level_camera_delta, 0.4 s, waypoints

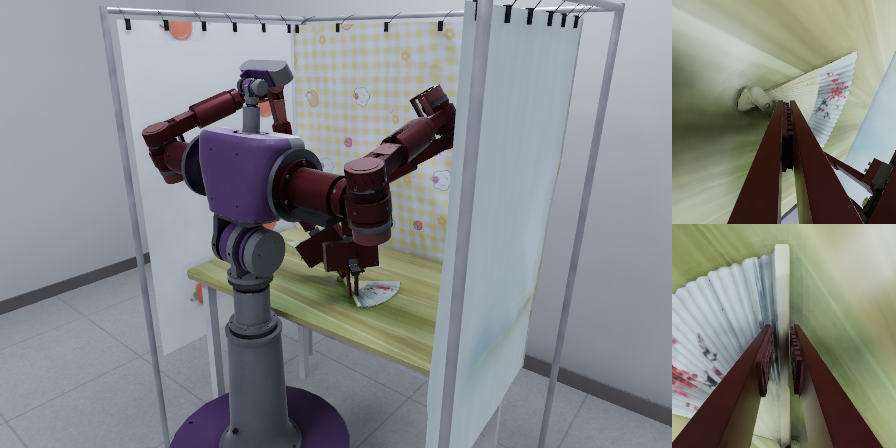R 52 715 1357, 7 97 -22, -97 1 -24, 12. L 23 707 1466, 57 80 -21, 75 -61 -26, 0. Camera 741, 0 34 94, 100 0 0

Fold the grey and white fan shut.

R494500496499505501494 L498502501501500502500
